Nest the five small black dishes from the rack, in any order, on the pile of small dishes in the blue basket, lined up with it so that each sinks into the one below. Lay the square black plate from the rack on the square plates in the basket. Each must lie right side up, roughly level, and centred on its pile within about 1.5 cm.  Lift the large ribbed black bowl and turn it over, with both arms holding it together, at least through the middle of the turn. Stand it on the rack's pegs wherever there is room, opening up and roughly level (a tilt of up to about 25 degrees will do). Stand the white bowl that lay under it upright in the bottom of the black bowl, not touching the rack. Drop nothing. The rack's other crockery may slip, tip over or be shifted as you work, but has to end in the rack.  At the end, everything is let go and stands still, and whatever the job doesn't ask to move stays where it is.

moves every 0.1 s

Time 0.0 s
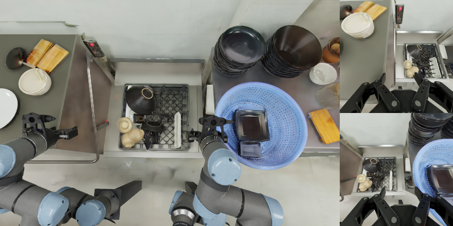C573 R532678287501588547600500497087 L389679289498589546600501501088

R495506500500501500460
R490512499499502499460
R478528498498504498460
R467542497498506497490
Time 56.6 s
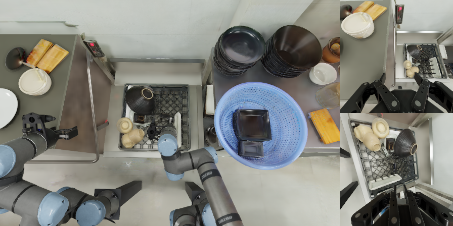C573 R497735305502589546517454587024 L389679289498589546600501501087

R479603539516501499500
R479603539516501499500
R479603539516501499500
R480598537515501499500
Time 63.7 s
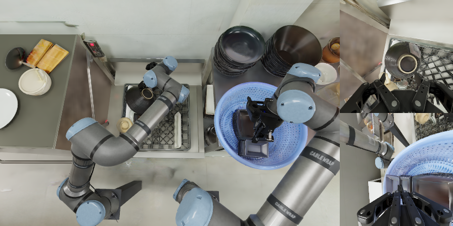C573 R584677274487586450508551585004 L458757365449585488581553525087

R520518503497500500496 L508562518493495506500
R511510501 L505542511495496504500
R505505500 L502526506497498502500
R503503500 L501514503
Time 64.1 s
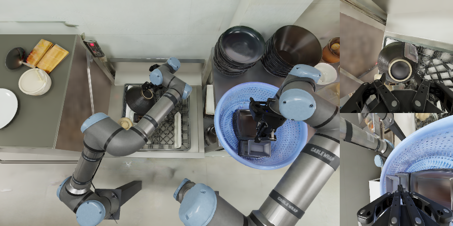C573 R588681275487585448508553585004 L460769368446582482578557525087

R501502500 L500507501
L500503501
hold
hold
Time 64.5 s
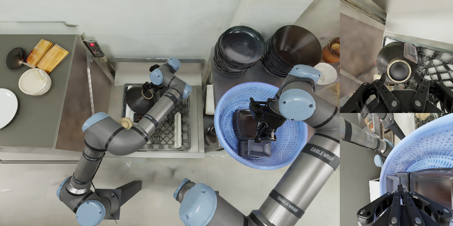C573 R588681275487584448508553584004 L460770368446582481578557525087

hold
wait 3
R499505500500499500496 L496506498
R499510500500498499496 L491513497500499501500
R499519500500498498496 L488518496
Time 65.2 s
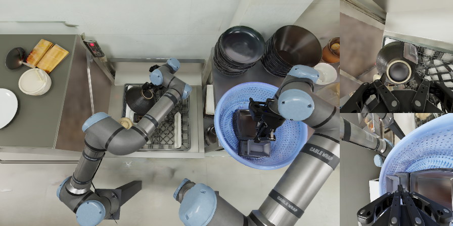C573 R588682275487584448508553584004 L459771368446582481578558525087

R498527499500497497496 L486520496
R499528499500497497496 L488515497
R499527499 L492510498
R499519499 L495505499501499500460
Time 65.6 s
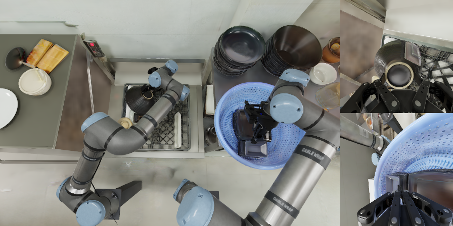C573 R588689274490585448507553584004 L456776367445581480577558525087

R500513500 L497502499501500500460
R500506499500500500514 L498500500501500500460
R500502498500500500513
R500499497500500500513 L500501500500500500460
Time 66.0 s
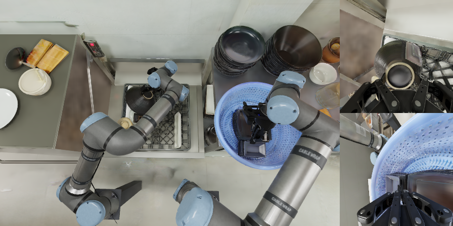C573 R587691274491585448507553584008 L456776367445581481577558526084

R500498496501500500513 L500501500500500500460
R500498496 L500501500500500500460
R500499497
R500499498
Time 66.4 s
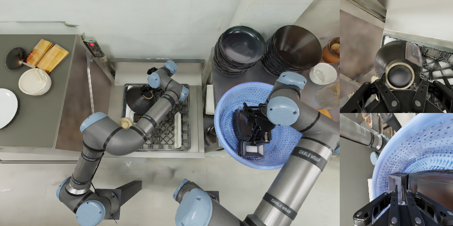C573 R587690274491585448507553585017 L456776367445582481577558526084

hold
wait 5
L500492499
L500484498
R501492504 L500464495
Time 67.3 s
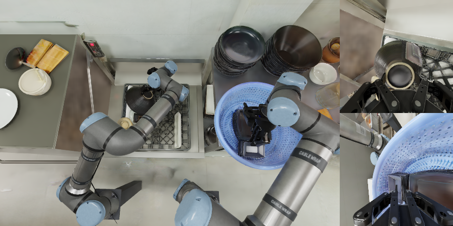C573 R587690273491585448507552585017 L456775367445582481577558526084

R501485508 L500445492
R501464511 L500428490
R500446513 L501417489501500498490
R481433513496503503522 L498411484503499494490
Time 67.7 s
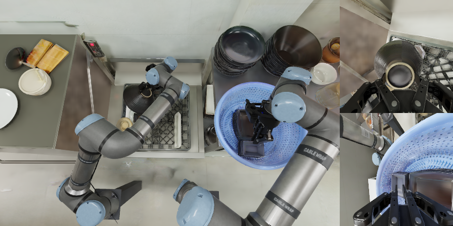C573 R588685275491585448507552585017 L455763365445581481577558526084

R461426512493506506522 L495408480505498490490
R436435516488511511522 L491408475509497482490
R417445521485514515522 L486410469512496477490
R405461528482517518510 L482411465515494470490
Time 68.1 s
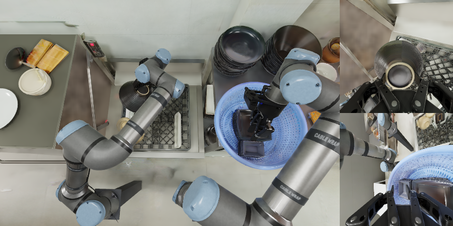C573 R578669279483581444508558581039 L454742360454587484582549531084

R397473535479519520500 L480412460517494466490
R394484540478520521500 L478415454519493463490
R392492544477521522500 L478417450520493461490
R392498547476521522500 L478420445521493460490
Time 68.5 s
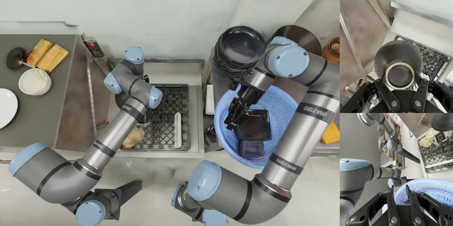C573 R550663288457563435509574567039 L448719349486599498590514542084

R393501549476521522500 L478422442521493460490
R393504551476521522500 L479424438521493460490
R394506552476522523500 L479425436521493460490
R394507553476522523500 L480426434521492460490
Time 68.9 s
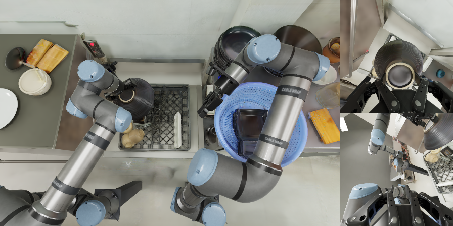C573 R524663300436540435504587550039 L443700335518597516585477547084

R395508554476522523500 L480427433521492460490
R395509554475522523500 L481431435520493462490
R395510554475522523500 L482435438519494464490
R400510552477520522500 L485444446516495469490
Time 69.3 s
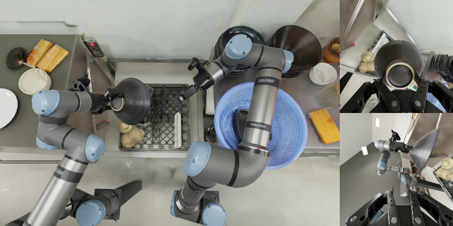C573 R498665312419513443493595531039 L438684319546583533569444545084

R406510549478519520500 L488452453514496474490
R423509541482516516500 L492466467510497482490
R439508533485513513500 L495478479506498489490
R459506522490509508500 L498487489503499494490
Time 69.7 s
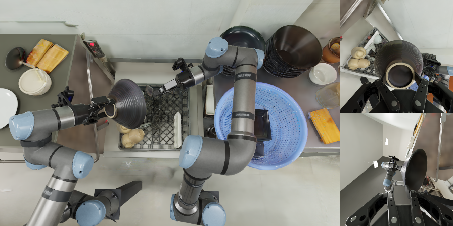C573 R479667322411492454482597518039 L436676310557570542557429541084

R475505513494505505500 L500492495502500497490
R486503507497503502500 L501495498
R493502504 L501496499
R497501502 L501497500
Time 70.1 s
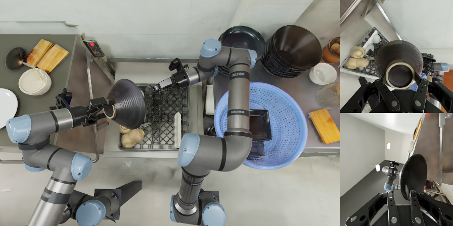C573 R474667325410488458480597515039 L436674309559569543556427540084

R498501501 L501498500
hold
hold
hold
hold
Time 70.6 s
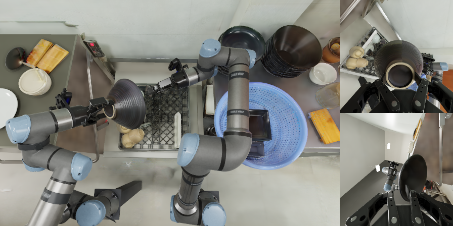C573 R474668325410488458480597515039 L436674309559568543556427540084

hold
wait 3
R493499496
R486499493501500499500
R473498487
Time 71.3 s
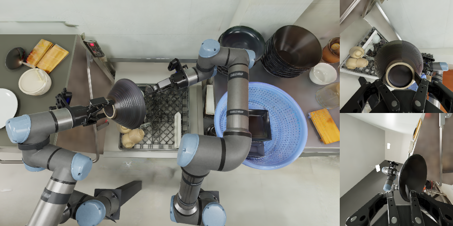C573 R473668325410488458480597515039 L436674309559569543556427540084

R463496482502500498500
R461496482
R462496482
R472496486
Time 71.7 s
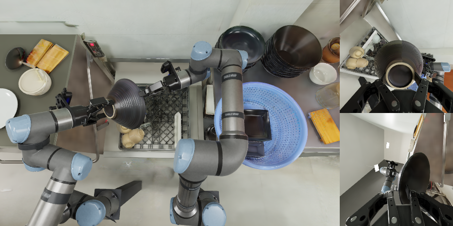C573 R464667321410489458481597516039 L436674309559569543556427540084

R480497490
R487498494501501499461
R492498496501501499461
R495498497501500499461
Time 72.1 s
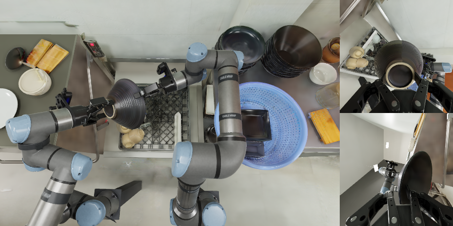C573 R460667319410490458482597516033 L436674309559569543556427540084

R497498498
R498499498500500500473
R499499499500500500488
R500495498503499498494 L501499499503499497490
